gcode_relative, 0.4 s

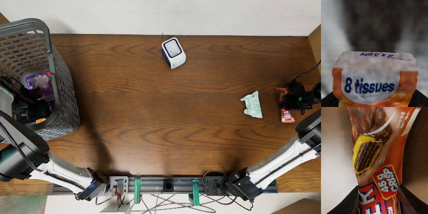R 342 -563 17, 11 1 -99, 1 -100 -1, 35. L 267 506 82, -1 3 -100, 30 -95 -3, 52. Camera 63 34 789, 33 -1 -94, 0 -100 1

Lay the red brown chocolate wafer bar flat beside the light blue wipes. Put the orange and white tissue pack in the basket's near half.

T1 G91 G1 X-1.3 Y-0.3 Z0.2 A0.2 B0.0 C-0.2 S32.9
T2 G91 G1 X0.1 Y-0.2 Z-12.0 A-0.2 B0.0 C0.1 S48.8
